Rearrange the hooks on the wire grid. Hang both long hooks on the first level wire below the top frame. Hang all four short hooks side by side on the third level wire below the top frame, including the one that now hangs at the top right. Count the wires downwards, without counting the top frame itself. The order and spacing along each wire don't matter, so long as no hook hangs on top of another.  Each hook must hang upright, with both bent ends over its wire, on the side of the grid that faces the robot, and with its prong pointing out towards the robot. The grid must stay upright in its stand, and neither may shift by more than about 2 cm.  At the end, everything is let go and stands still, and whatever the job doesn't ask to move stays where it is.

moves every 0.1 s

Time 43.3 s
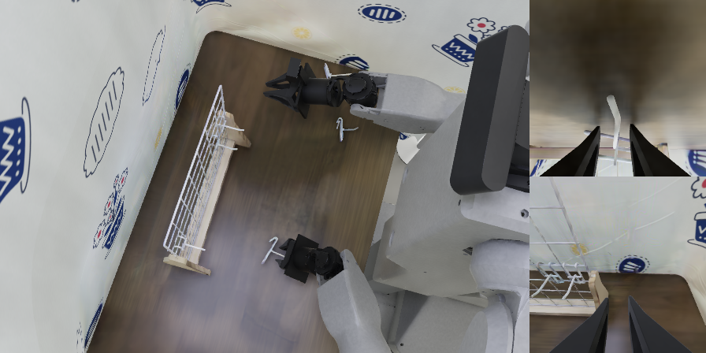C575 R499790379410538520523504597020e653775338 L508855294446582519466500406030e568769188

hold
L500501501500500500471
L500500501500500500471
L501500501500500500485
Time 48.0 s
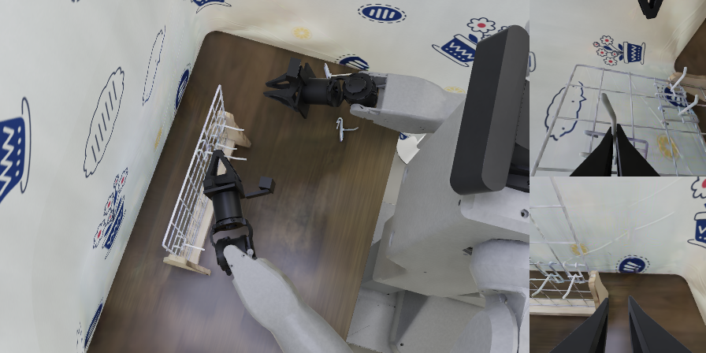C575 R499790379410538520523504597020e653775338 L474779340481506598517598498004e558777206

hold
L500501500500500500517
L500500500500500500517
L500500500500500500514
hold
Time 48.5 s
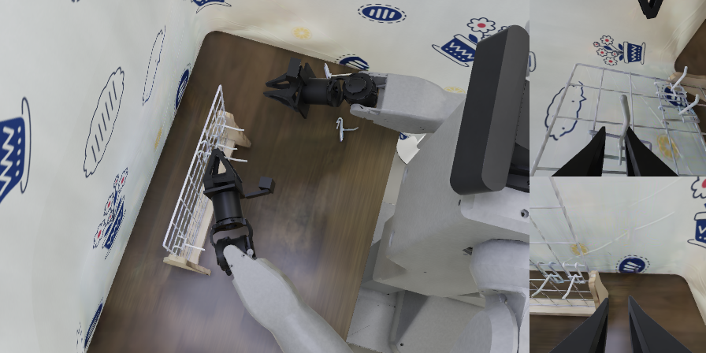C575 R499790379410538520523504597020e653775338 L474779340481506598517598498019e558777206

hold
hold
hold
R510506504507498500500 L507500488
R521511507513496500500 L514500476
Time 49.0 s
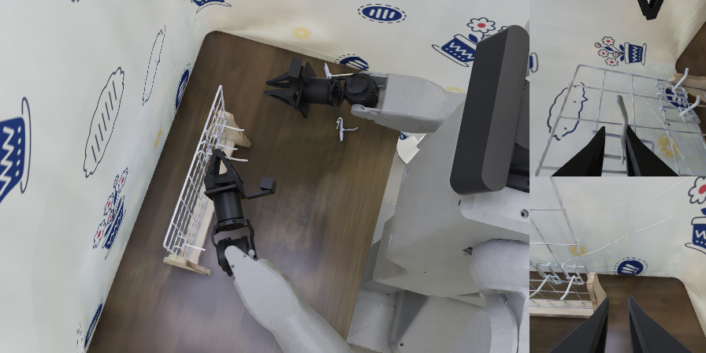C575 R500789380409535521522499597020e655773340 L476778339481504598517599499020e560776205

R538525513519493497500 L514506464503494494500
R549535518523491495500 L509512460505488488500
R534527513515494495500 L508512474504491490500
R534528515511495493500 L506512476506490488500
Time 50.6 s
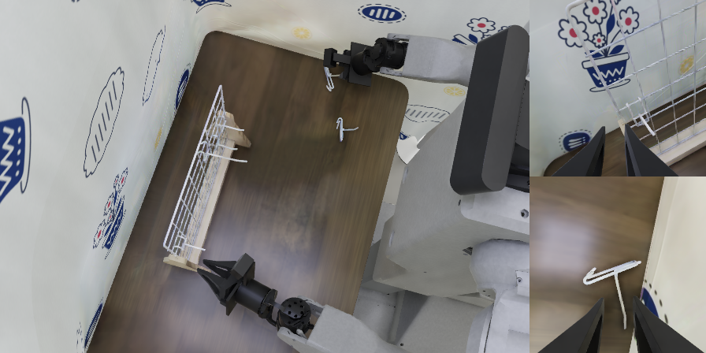C575 R549843416462590522509480598029e668764366 L466790279413518545549534580020e612774209

R499517508497503496500 L497501467514482482500
R499510503 L499500472513483484500e516502528
R500504501 L499497476512485486500e512502527
L501495481510489489500
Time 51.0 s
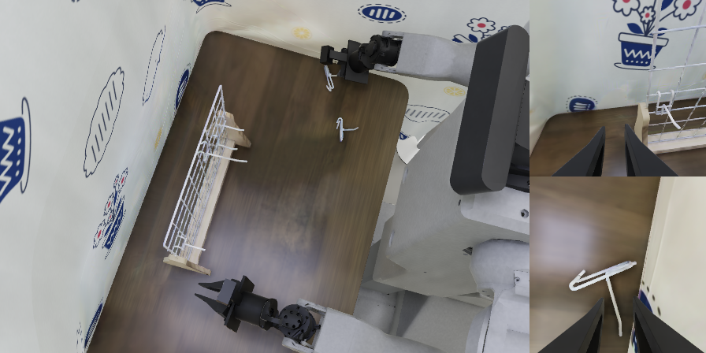C575 R549846418464591521511482598029e665766367 L465790267410531529534510594020e618775220

L501494484509489491500
L503496492507492493500
L504497496506495495500
L502497497503498498500
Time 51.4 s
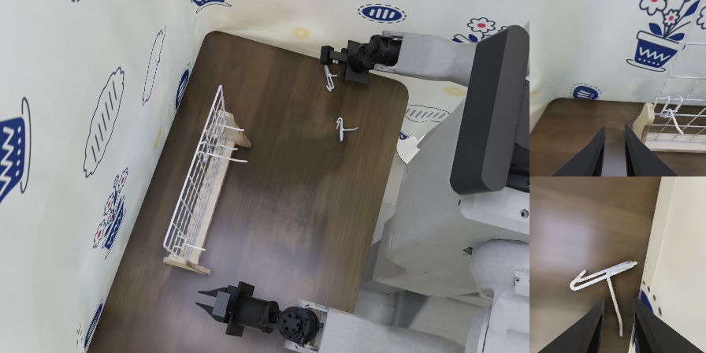C575 R549846418464591521511482598029e665766367 L466788264410536524525498597020e621776228

L500499497
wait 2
R500503500
R500506500
R500506500
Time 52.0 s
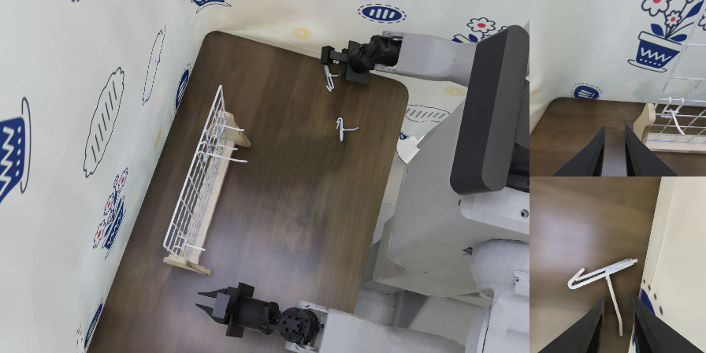C575 R550848418465591521511482598029e665766367 L466788264410537523524498597020e621776228

R499506500500499499500
R498506500
R498505501
R499505501
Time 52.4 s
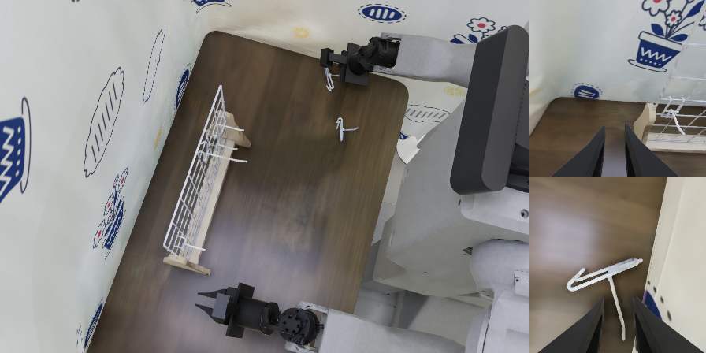C575 R550850418466592520510483598029e664766368 L466788264410537523524498597020e621776228

R499507501
R499506500
R498506501
R498506501
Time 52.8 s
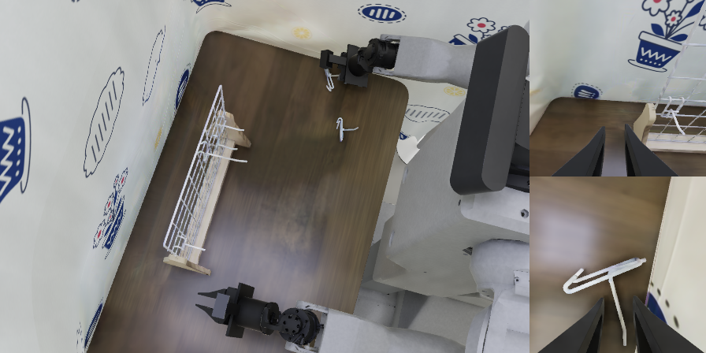C575 R550853418466592520510483598029e663767368 L466788264410537523524498597020e621776228

R498506500
R499506500
R499506500
R499507500
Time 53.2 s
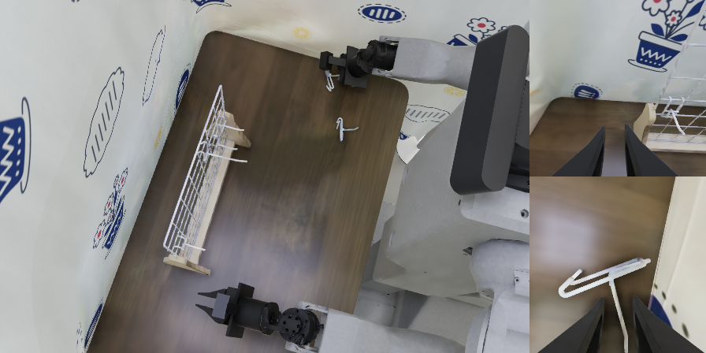C575 R550855418466592519510483598029e663767368 L466788264410537523524498597020e621776228

R499507500
R500500500
hold
R501500500
hold
R499500500500500500471
R500500500500500500471
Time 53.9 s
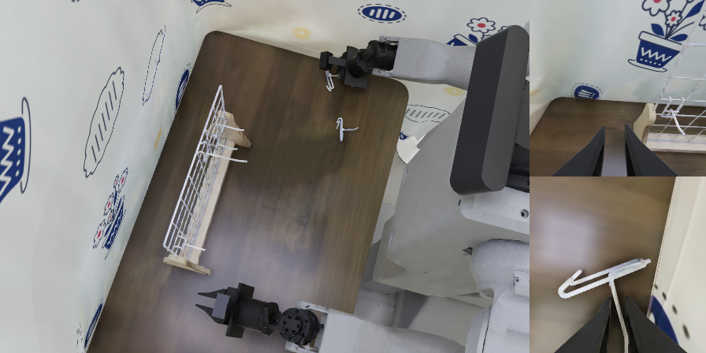C575 R550855418465592519510483598009e662767368 L466788264410537523524498597020e621776228

R500499500500500500485
hold
hold
hold
R500493500
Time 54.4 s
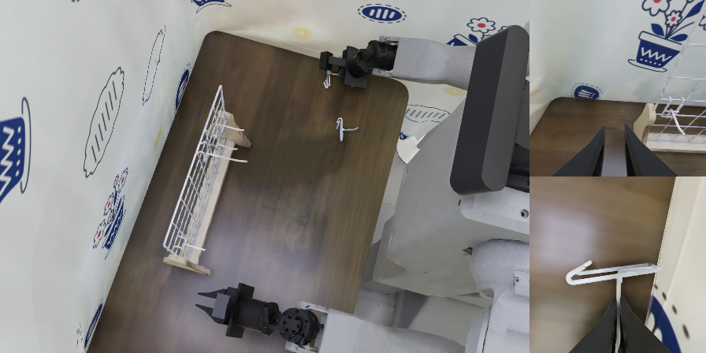C575 R550855418466592519510483598003e663767368 L466788264410537523524498597020e621776228

R500485500
R501479486500495505498
R502476472500491511498
R507479455500486514498
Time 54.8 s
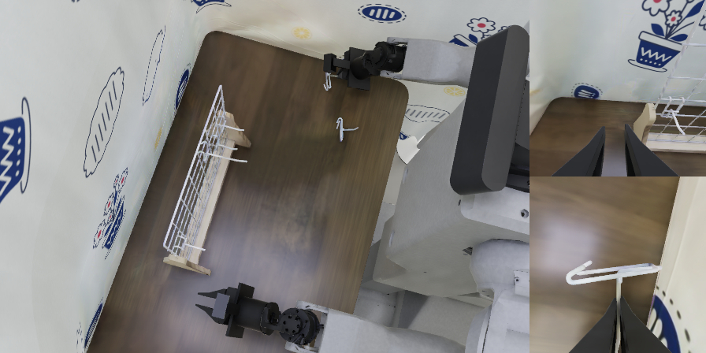C575 R549846411454587517503482598003e670763366 L466788264410537523524498597020e621776228

R509482445500483516498
R506485437500481516498
R504486436500480516498
R500488439501479514498
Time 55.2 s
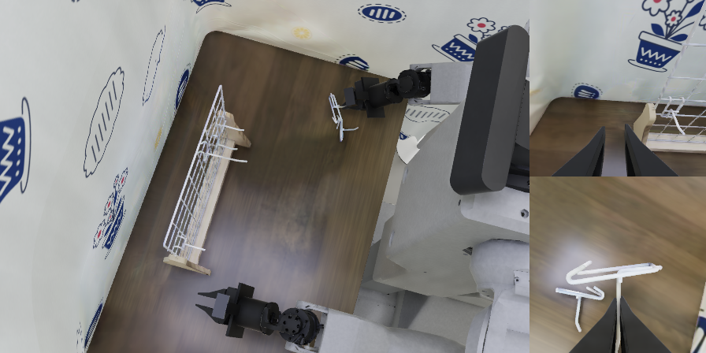C575 R550840385432573501480481596003e682753363 L466788264410537523524498597020e621776228

R497489441502479513498
R493491441502479511498
R491492440503479509498
R488495441504478506498
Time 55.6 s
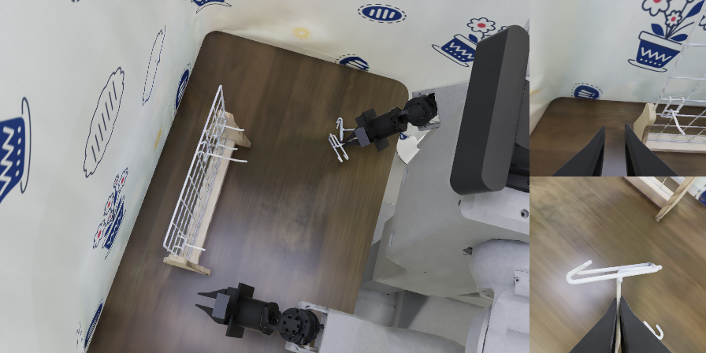C575 R548838359426564481455474585003e683751368 L466788264410537523524498597020e621776228

R483496443505478504498
R478498446506479501498
R475500446507479499498
R472504448509479495498
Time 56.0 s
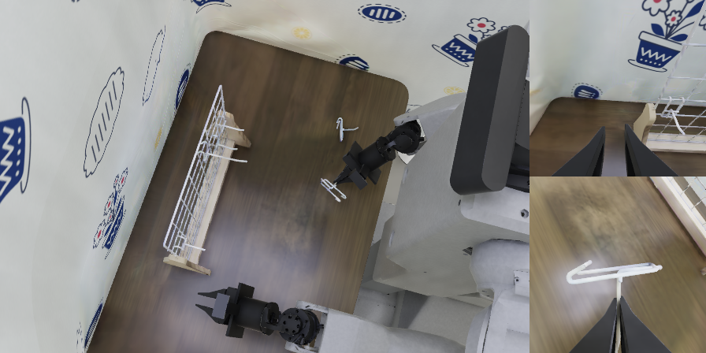C575 R542839335435567464431468565003e674757373 L466788264410537523524498597020e621776228

R471505457509482494498e454530516
R475504472508487495498e461524512
R477506476508488494498e460523509
R480507482507491494498
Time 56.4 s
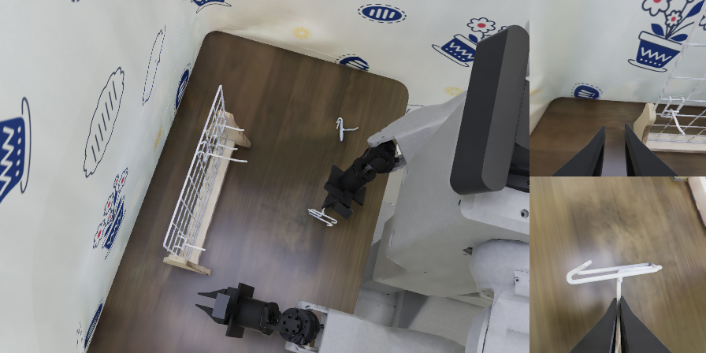C575 R535841321450576460417470547003e660766377 L466788264410537523524498597020e621776228

R479507481507491494498
R481506481507491495498
R479507480507491494498
R482506488506495495498
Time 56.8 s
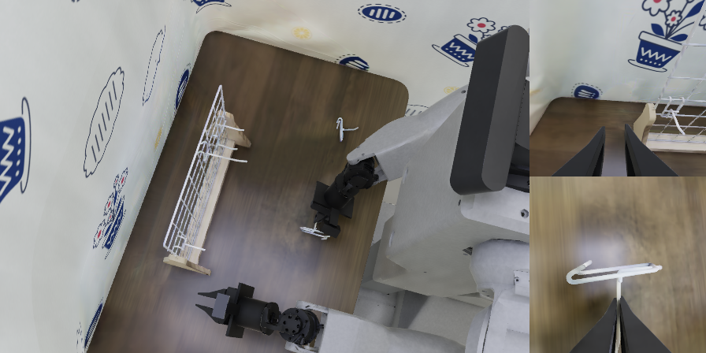C575 R530845313463585462409475533003e646773377 L466788264410537523524498597020e621776228

R480507487506494495498
R486506490505495495498
R484511489505494494498
R482514488506494493498
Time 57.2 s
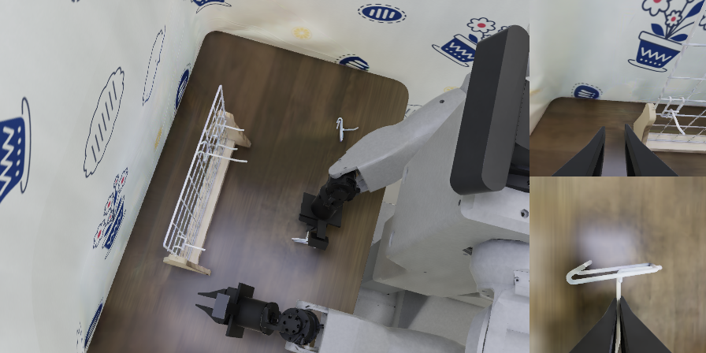C575 R526850309474591466405482523003e635777376 L466788264410537523524498597020e621776228

R485516493505496496498
R488513498
R498508499500501500528
R503506501500500499528
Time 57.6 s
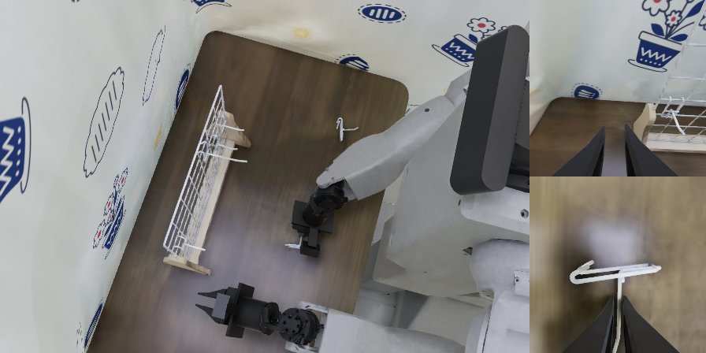C575 R523855307477592469404483521018e628779374 L466788264410537523524498597020e621776228

R501501500500500500521
hold
hold
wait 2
R501497500494499498500
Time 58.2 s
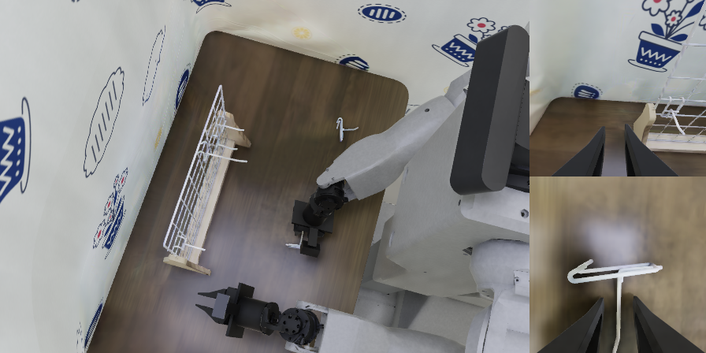C575 R523855306477592467404484521030e628779374 L466788264410537523524498597020e621776228

R501494501487498497500
R500493503481498496500
R501495505477499495500
R503499505478500495500
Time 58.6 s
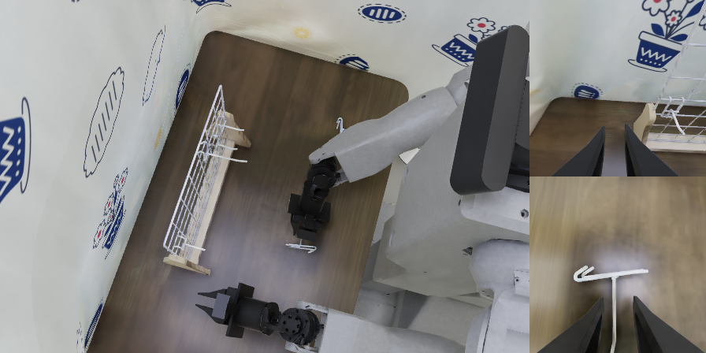C575 R521850306482579441403495522030e629779375 L466788264410537523524498597020e621776228

R505502505479500495500
R505502504482500496500
R503502504485501496500
R501501503489501497500
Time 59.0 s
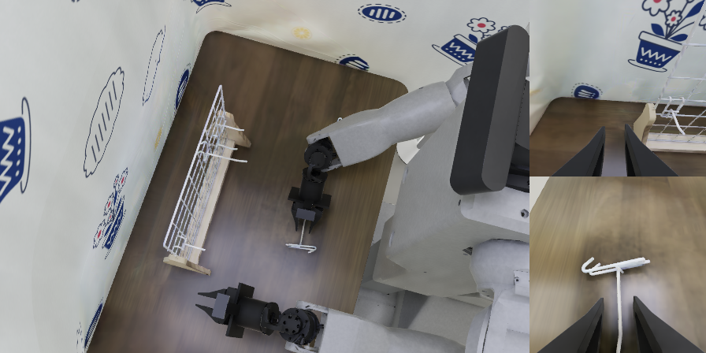C575 R523851309486563424403506523030e630779375 L466788264410537523524498597020e621776228

R500500501492501498500
R501500500496501499500
hold
hold
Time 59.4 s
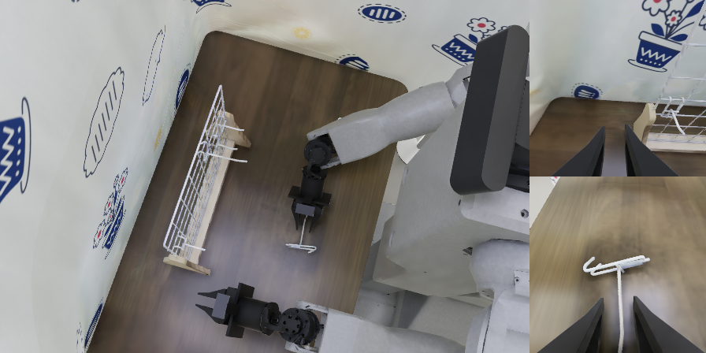C575 R524851309486559421403509524030e630779375 L466788264410537523524498597020e621776228

hold
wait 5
R498502499499500501500
R497505499
R498507499
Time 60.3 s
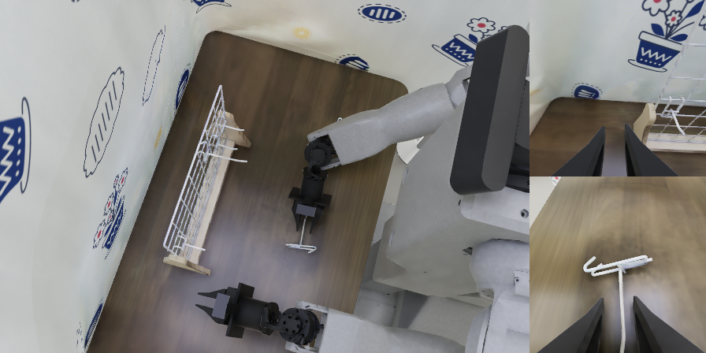C575 R524853308486558420403509523030e629779374 L466788264410537523524498597020e621776228

R498506500
R498506500
R499507500
R499507500
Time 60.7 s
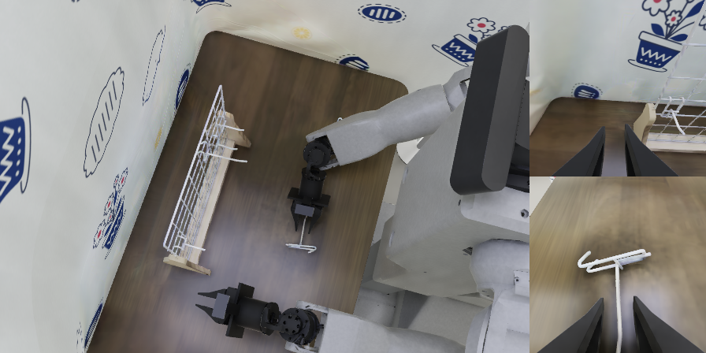C575 R523855309486558420403509523030e628780373 L466788264410537523524498597020e621776228

R499507500
R499507500
R500500500
R500500500500500500500
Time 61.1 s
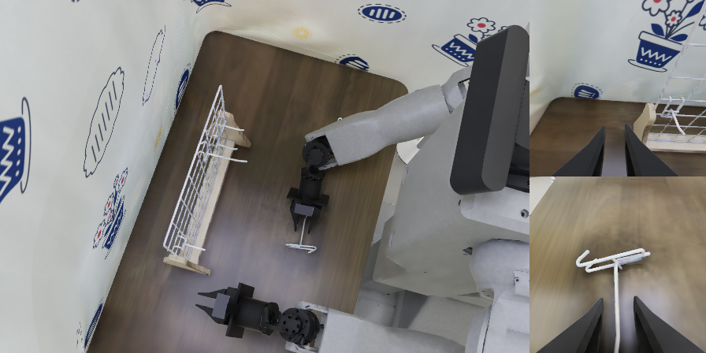C575 R523855309486557419403508523030e628780373 L466788264410537523524498597020e621776228

hold
hold
R501501500500500500470
R501501500500500500470
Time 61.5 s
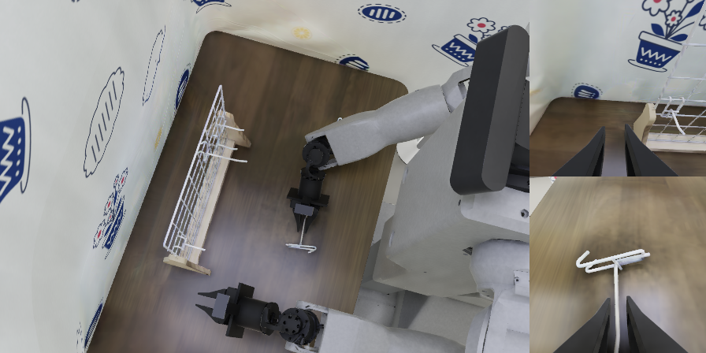C575 R523855309486557419403508523010e628780373 L466788264410537523524498597020e621776228

R500501501501500500484
hold
hold
hold
R501493500
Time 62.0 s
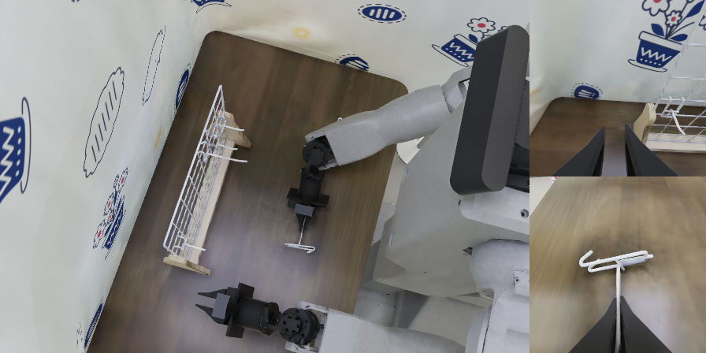C575 R523855309486557419403508523003e628780373 L466788264410537523524498597020e621776228

R501486500
R500474507493504500497
R501465513486508499497
R502464521481512498497
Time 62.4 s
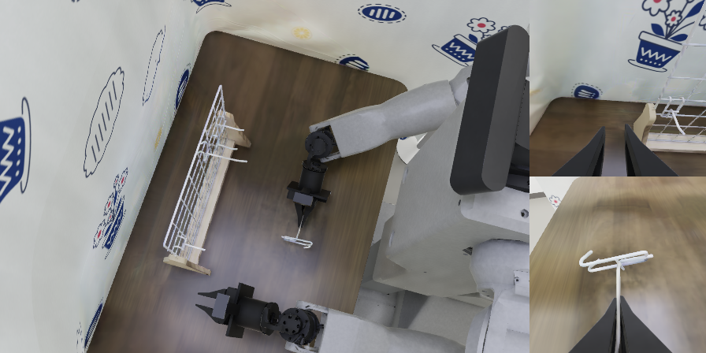C575 R521844312478547414406512531003e633778373 L466788264410537523524498597020e621776228

R504465523477513498497
R503467521475514497497
R502468519476514496497
R498466517475514495497
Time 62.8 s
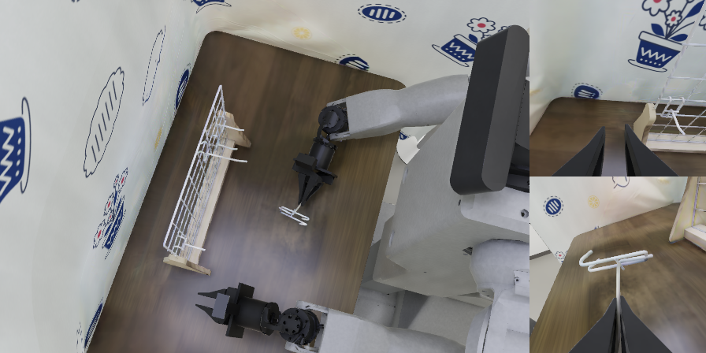C575 R521832321463522410413526542003e640777372 L466788264410537523524498597020e621776228

R497466517475514494497
R494466517475514493497
R493465516475514492497
R491464515475513491497
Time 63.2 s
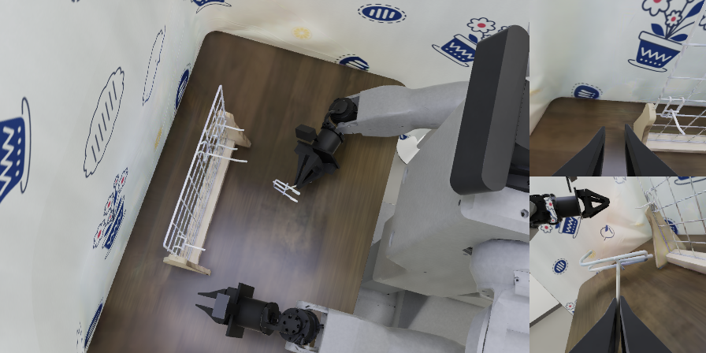C575 R517817330443494418429554545003e646776362 L466788264410537523524498597020e621776228

R490464515475512491497
R488464515476512489497
R486463514476511488497
R485463512476509487497
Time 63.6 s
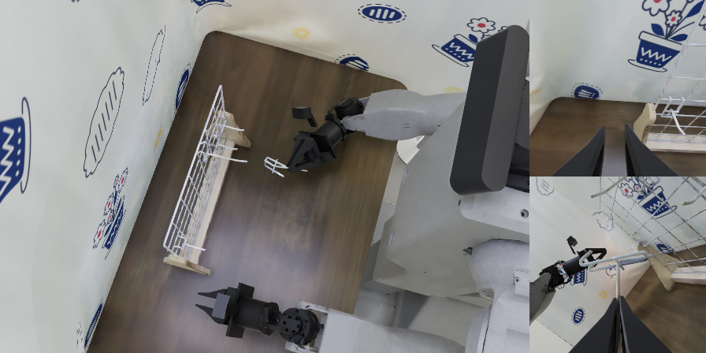C575 R512804337428480434448579532003e650776351 L466788264410537523524498597020e621776228

R483463511476508486497
R481463510477507486497
R481464508477507486497
R482468506479505487497
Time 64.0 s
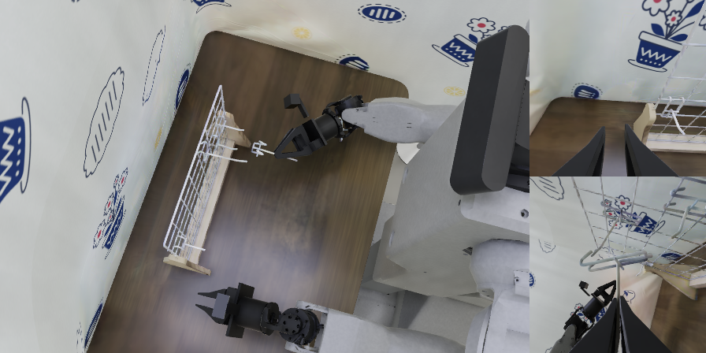C575 R504792341417480448472596509003e648776337 L466788264410537523524498597020e621776228

R483470504481504488497e493500477
R483473503484503490497e494501490
R486477505487500491497
R486480505487500491497
